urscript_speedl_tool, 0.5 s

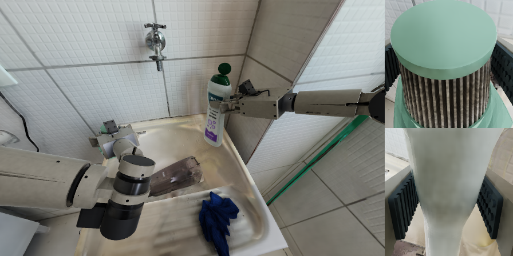R 82 228 350, -60 43 67, 74 -1 67, 34. L -289 333 320, -63 42 66, 76 14 64, 57. Base. Camera 445, 0 70 71, 100 0 0

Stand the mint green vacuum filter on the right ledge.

speedl(in_tool([-0.030, -0.130, -0.173, 0.25, 0.04, -0.08]), a=5) # right
rq_move(255) # right
speedl(in_tool([0.000, 0.000, 0.000, 0.00, 0.00, 0.00]), a=5) # left
rq_move(200) # left
set_base([0.000, 0.000, -0.003])
